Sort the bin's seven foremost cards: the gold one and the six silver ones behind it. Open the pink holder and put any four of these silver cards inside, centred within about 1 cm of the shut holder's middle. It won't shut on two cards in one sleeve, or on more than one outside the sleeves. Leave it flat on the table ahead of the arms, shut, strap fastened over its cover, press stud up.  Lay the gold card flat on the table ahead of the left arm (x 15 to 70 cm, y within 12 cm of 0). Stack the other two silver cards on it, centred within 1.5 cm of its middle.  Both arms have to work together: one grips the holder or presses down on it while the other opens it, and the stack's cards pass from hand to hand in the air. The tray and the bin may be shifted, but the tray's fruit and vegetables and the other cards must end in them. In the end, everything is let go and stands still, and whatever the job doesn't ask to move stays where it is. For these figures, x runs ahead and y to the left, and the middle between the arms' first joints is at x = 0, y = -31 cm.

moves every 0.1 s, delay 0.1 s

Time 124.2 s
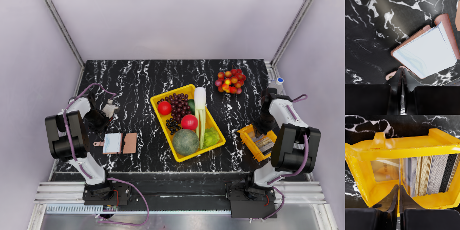C560 R598723353526597498543487411001 L415733357519598501583484446000

R501499509505500500500
R502501505
R502501503
R502500501
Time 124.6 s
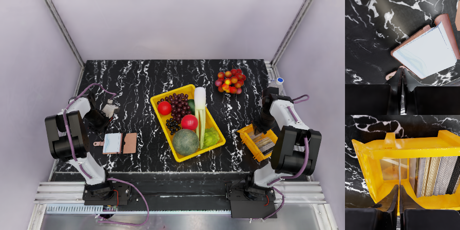C560 R598723356524597504544493410001 L415733357519598501583484446000

hold
hold
R502500499
R502500499
R502500499
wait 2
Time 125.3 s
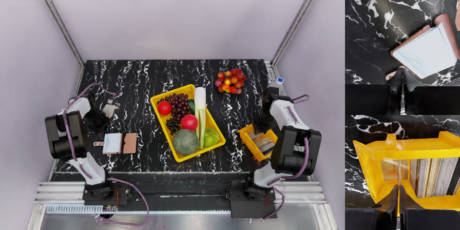C560 R598723356524597505544493410001 L415733357519598501583484446000

hold
hold
hold
hold
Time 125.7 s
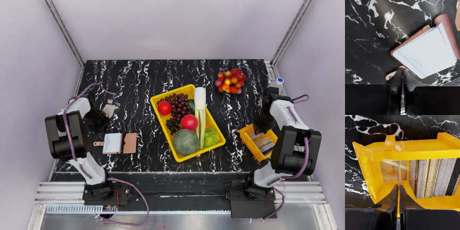C560 R598723356525597504544493410001 L415733357519598501583484446000

hold
R501501497499499500500
R503503495
R505504493498498500500
R507505491498497500500
R507505492499497500500
R507505494
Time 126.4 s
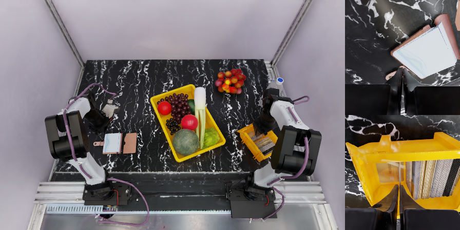C560 R599724354525597502544491411001 L415733357519598501583484446000

R505505496
R505504498
R504502500
R503500501
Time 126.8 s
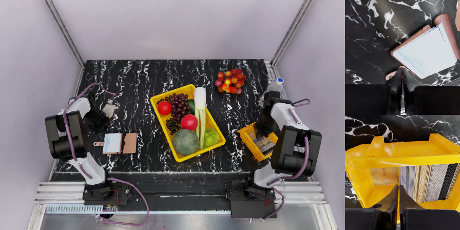C560 R600726352525597501545490411001 L415733357519598501583484446000

R502499501
R502499501
R502499501
hold
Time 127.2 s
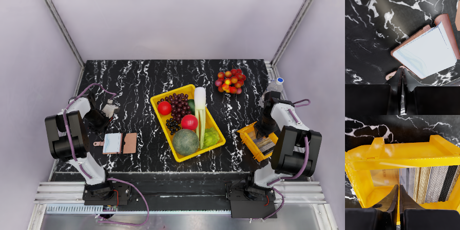C560 R601726352525597502545490411001 L415733357519598501583484446000

hold
hold
hold
hold
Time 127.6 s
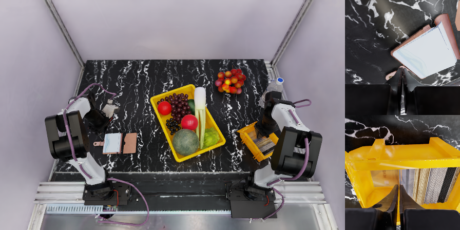C560 R601726353525597503546491412001 L415733357519598501583484446000

R499502500
R499503499
R499505499
R499505499
R499505499
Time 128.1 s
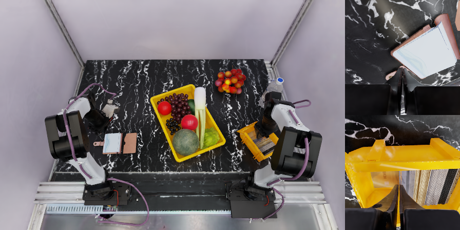C560 R601727353526597504546491412001 L415733357519598501583484446000

R499506499
R499508499
R499509499
R499509499
R499509499
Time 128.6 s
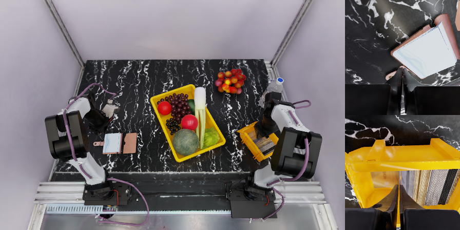C560 R601727353526597504546492412001 L415733357519598501583484446000

R499509499
R499509499
R499509499
R499509499
R499509499
R499509499
R499509499
R499509499
R499509499
R499509499
R499509499
R499506500
R499504501
R499504502501501502500
R498504503505501504500
R498504504509501506500
R497504506513500508500
R496505508515500509500
